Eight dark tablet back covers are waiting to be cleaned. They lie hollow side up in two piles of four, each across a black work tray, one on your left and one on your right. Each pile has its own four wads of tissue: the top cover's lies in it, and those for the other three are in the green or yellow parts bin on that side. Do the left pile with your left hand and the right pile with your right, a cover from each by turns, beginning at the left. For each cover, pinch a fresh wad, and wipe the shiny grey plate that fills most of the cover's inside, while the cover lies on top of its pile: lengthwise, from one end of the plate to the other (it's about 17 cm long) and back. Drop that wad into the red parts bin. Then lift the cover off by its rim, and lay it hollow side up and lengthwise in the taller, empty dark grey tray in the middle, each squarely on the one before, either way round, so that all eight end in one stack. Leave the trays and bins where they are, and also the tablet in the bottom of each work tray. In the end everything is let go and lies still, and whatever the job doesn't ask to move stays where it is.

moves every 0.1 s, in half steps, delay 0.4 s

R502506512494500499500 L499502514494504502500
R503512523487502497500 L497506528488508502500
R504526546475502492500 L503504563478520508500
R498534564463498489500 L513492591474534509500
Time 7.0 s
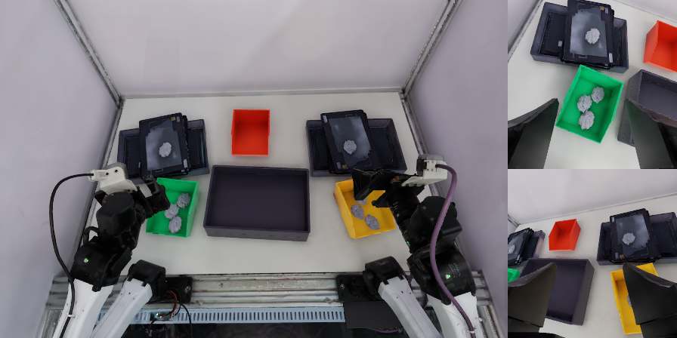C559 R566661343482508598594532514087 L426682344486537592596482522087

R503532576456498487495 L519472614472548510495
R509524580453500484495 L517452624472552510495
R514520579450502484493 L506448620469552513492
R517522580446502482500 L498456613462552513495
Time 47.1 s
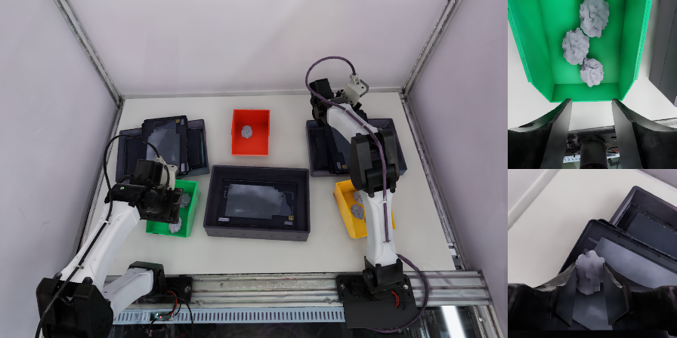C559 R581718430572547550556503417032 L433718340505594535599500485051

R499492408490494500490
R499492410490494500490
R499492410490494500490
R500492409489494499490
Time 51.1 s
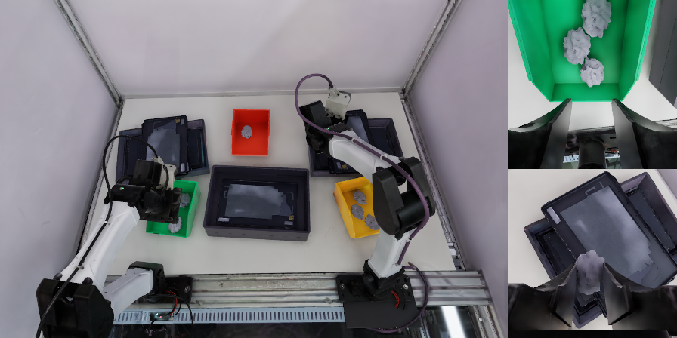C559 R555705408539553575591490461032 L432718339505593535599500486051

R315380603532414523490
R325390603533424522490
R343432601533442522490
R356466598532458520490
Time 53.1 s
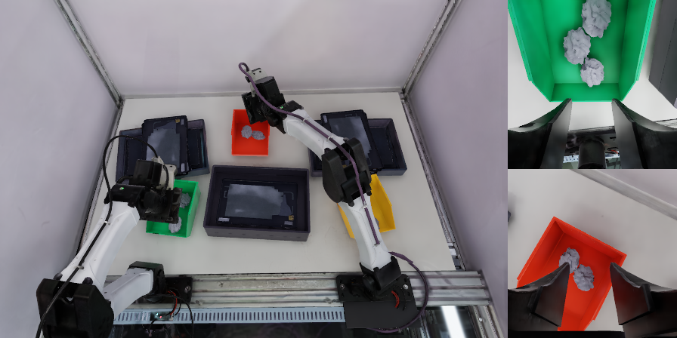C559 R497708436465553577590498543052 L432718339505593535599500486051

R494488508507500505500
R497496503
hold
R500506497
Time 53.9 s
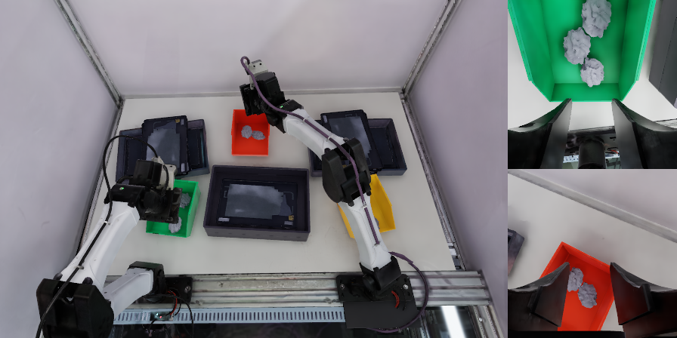C559 R495703439462544581591500542052 L432718339505593535599500486051

R503508497
R503508497
R503508497
R503508497
R503508497
R503508497
R502506499
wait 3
R518498490
R533494483
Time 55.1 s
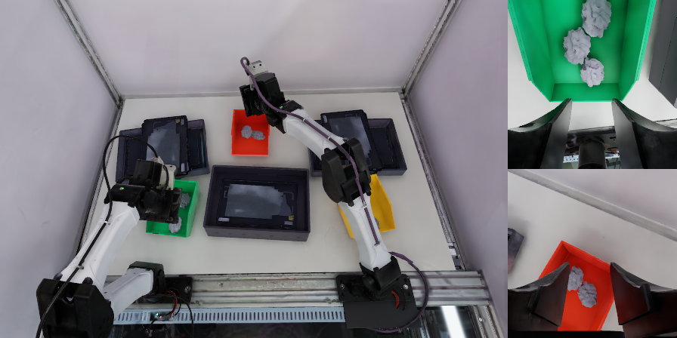C559 R495704439462545581591500542052 L432718339505593535599500486051

R580488462490504498500
R614448450487508497500
R651410448477518498500
R673398446468526495500
R681430434450530490495
R677478413433530485495
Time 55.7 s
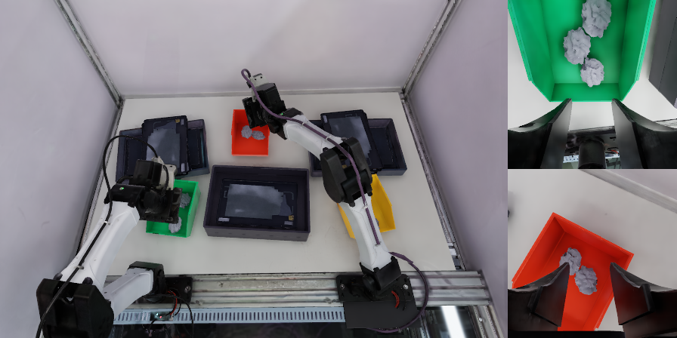C559 R502718431465558573590500543052 L432718339505593535599500486051

R673502401422530481494
R672510391418530479500
R661524393419528481500
R649548395419526481500
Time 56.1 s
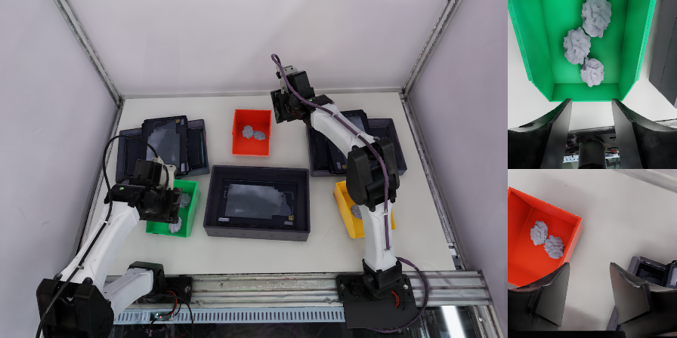C559 R528706426478571566595502530049 L432718339505593535599500486051

R605572408430518485500
R565578425444510489500
R524560447464504494500
R499540467482500497500
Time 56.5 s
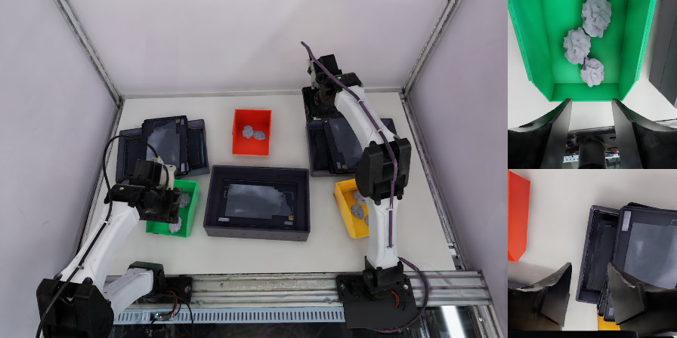C559 R553707416493590543599502514047 L432718339505593535599500486051

R490526475490500498500
R486522480493500498500
R488506492
R493494501
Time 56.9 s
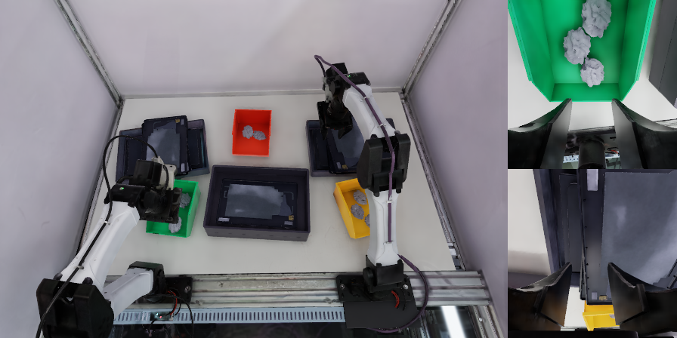C559 R561717409498598522600500508047 L432718339505593535599500486051

R498492501
R502492499
R502492496
R502492496
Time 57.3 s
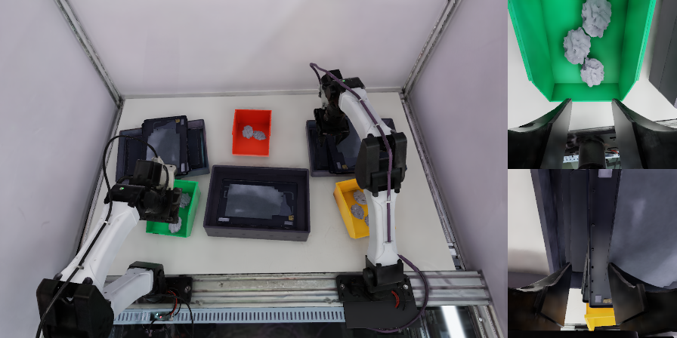C559 R559721406498598518600500510047 L432718339505593535599500486051

R502492496
R502492499
R500492497
R500492497
R500492497
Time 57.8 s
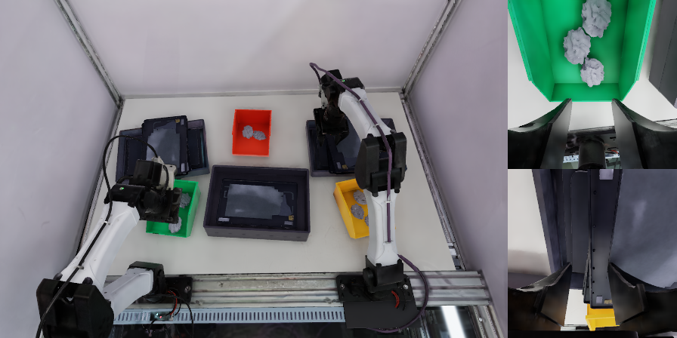C559 R559721406498598519600500509047 L432718339505593535599500486051

R500492497
R500494497
R500494497
R500494497
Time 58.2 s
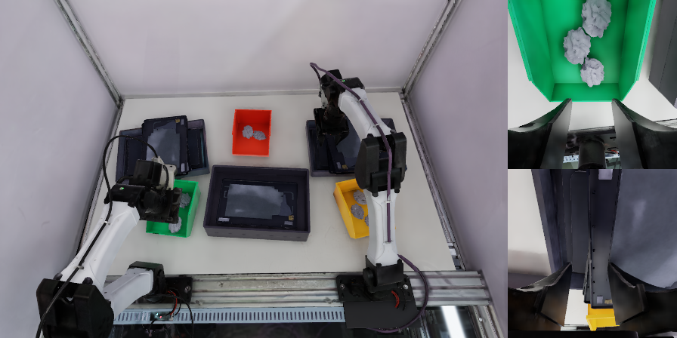C559 R558721406498598519600500508047 L432718339505593535599500486051

R500494497
R502494499
R502494499
R503494500
R503496500
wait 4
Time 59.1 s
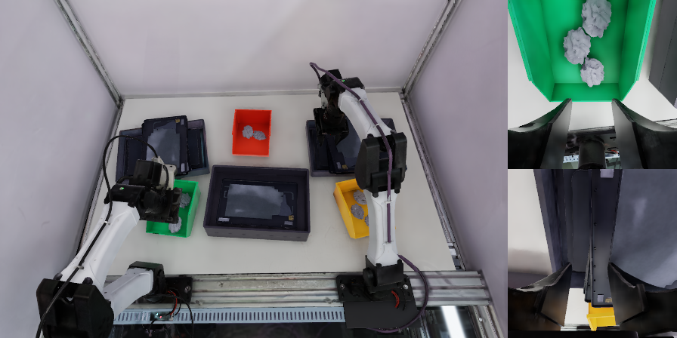C559 R558721406498598519600500508047 L432718339505593535599500486051

R501502502
R501504502
R501508502
R501510502
R501512504
R501514507
R499514508
R500516510
R499520508
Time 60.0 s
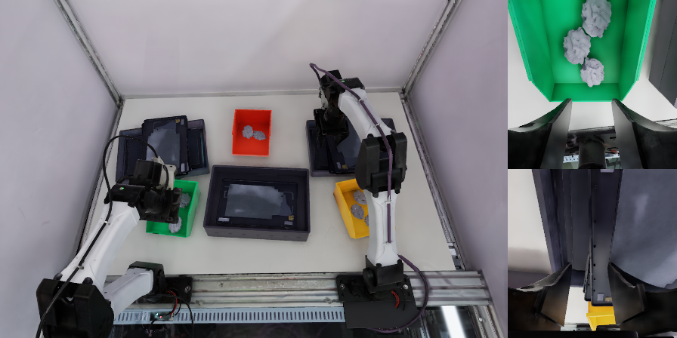C559 R558721405499599517600500508047 L432718339505593535599500486051

R500522510
R500500500500500500500
hold
hold
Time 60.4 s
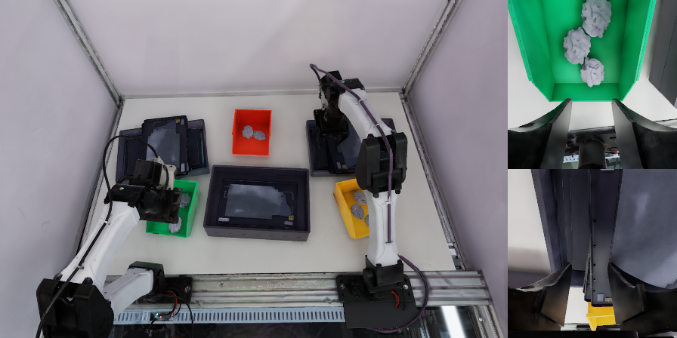C559 R558721405499598518600500508046 L432718339505593535599500486051

hold
R500502500500500500460 L500514503
R500500500500500500460 L501528507498502501500
R498500501500500500465 L500554513494502502500
R498502501501500502494 L501572523493502504500
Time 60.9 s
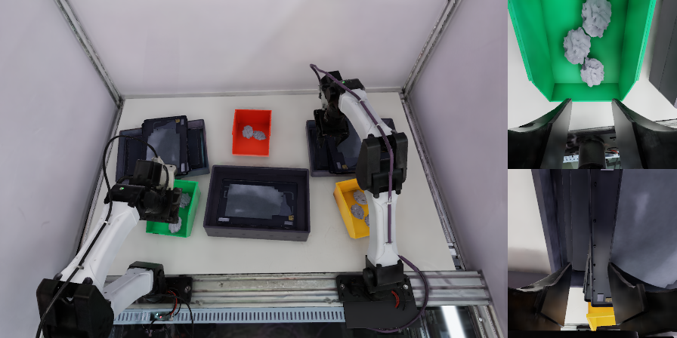C559 R559721405499598518600500508041 L432718339505593535599500486051

R497500503 L501572530494502502500
L502562534
L504544536506502501500
L502536534510502500500
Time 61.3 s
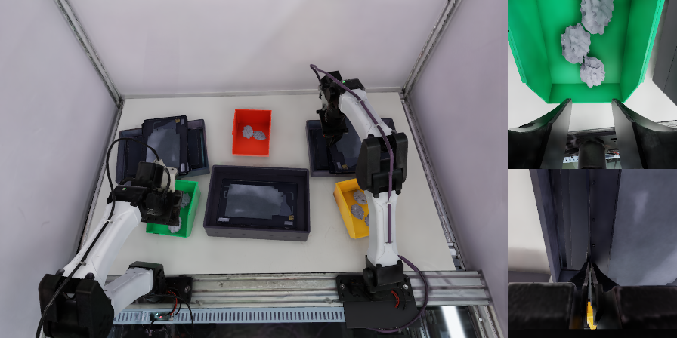C559 R559721405499598518600499508002 L432726338504596528599500486051

R498492501 L501530530508502501500
R498484501 L500528526507502499500
R498460501 L502518522506502501500
R500436503 L501512517506502501500
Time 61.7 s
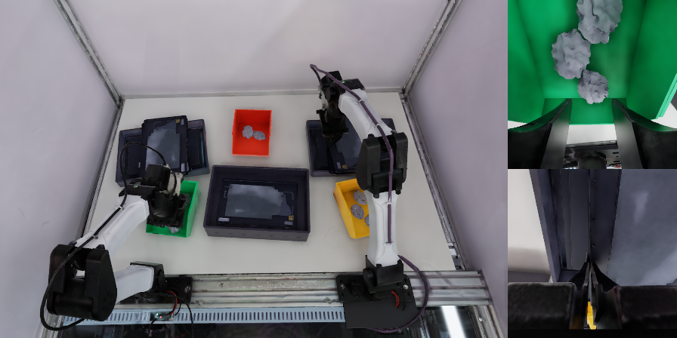C559 R559721405499598518600499508002 L433733341504596526599500486051

R500430503 L501506514
R500444500 L500506510
R503484487490500498498 L501506507
R503508485486500499498 L501506507
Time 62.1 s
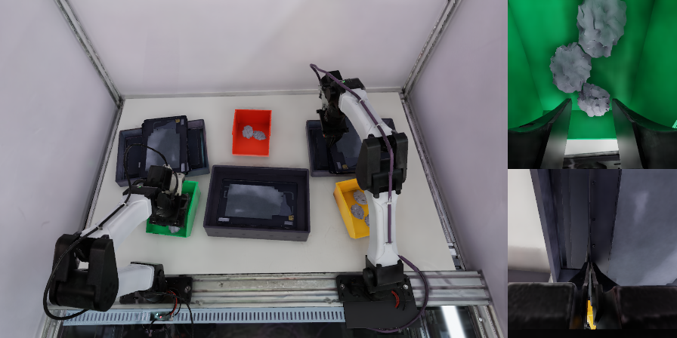C559 R559717405499598519600499508002 L433736342504596527599500487051

R502522490487500497498 L501504504
R501530494487500497498 L501502504
R500530500490500498498
R500528503492500499498
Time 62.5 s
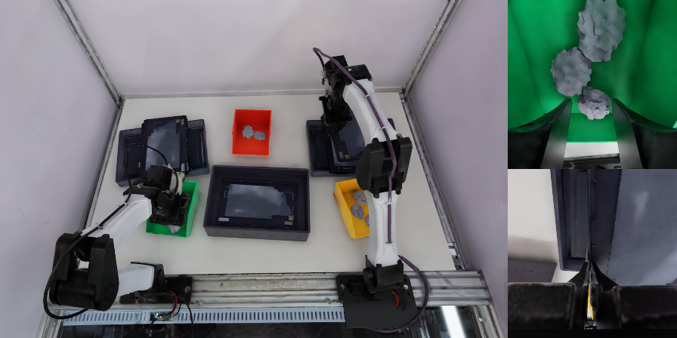C559 R559706406498597524600500508002 L433736343504596529599500486051

R500524503
R500514500
hold
R500494500
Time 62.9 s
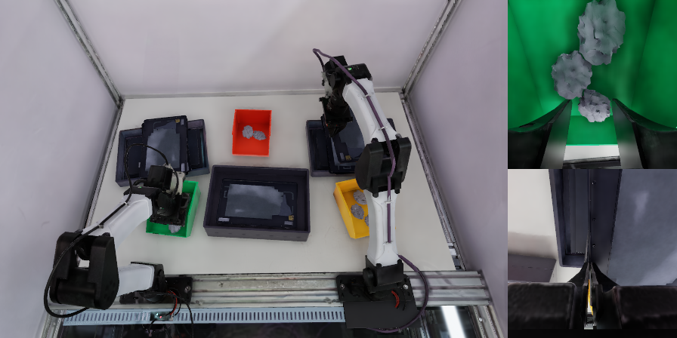C559 R559709405499598519600500508002 L433736344504596529599501486051

R500494503
R501494502
R500494500
hold
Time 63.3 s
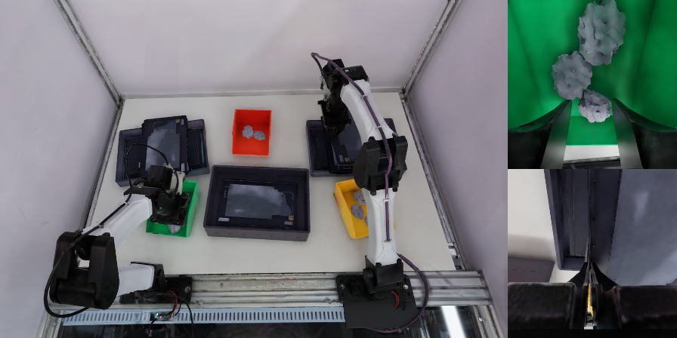C559 R559711405499598517600499508002 L433736344504596529599501486051

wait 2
R494492492 L500500500500500500460
R486484483 L500500500500500500460
R466472458500494500498 L499500498500500500471
R444462432500486500498 L500500500500500500480
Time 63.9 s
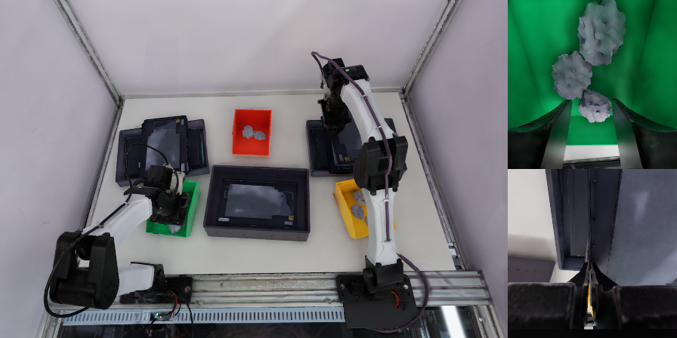C559 R559710405499598518600500508002 L433736344504596529599501486046

R420460406503466500498 L500500500500500500480
R402458400510450502498 L502500499500500500480
R395468398514436504498
R396482402512426505498
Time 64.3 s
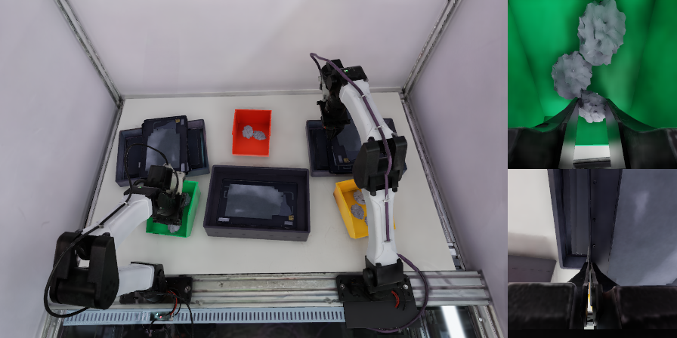C559 R554711399499599513599499512002 L433736344504596529599501486032

R397496403509422505498 L500486500
R400502407509420505498 L500472500
R400504404508418506498 L500440497
R397500401508418506498 L500408497
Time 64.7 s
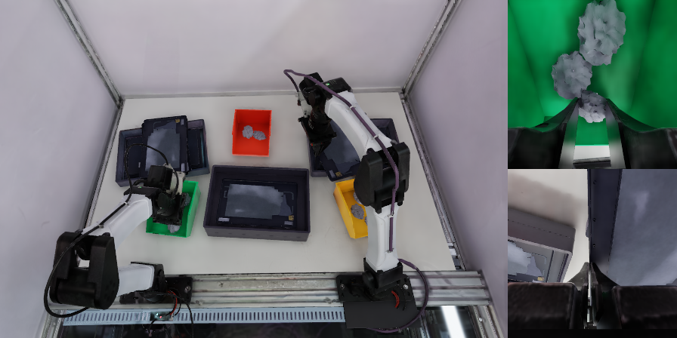C559 R538706380494599513591500541002 L433736344504596529599501486032

R397498401508418506498 L500378503
R398498398508418506498 L500370500506500498490
R399502397505420506498 L505380512511508494490
R402502394505420506498 L509390524515516490490
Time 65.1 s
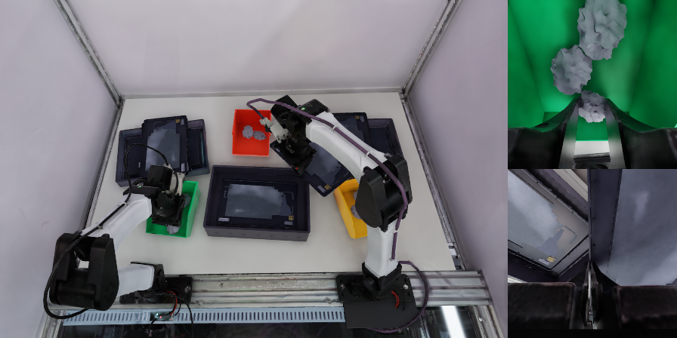C559 R525707365489599510572501569002 L432732343503596528599501486032

R412510406504430505498 L525398568536536484490
R424518417502438506498 L538396609555552475490
R447540445501456504498 L525406643570564471490
R465560467503470503498 L508410670578572469490
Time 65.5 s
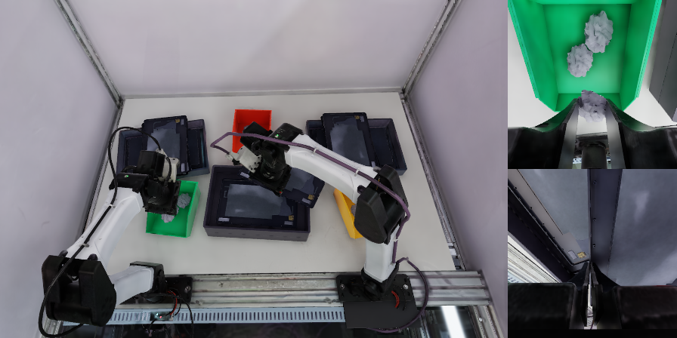C559 R507707346484599505534500594002 L433714347506593536598501483032

R483574488501482502498 L484422682580574471490
R486574499501490502498 L475428684581578472490
R484562506503492503498 L471448669574574473490
R482556507504494505498 L468466653569568474490
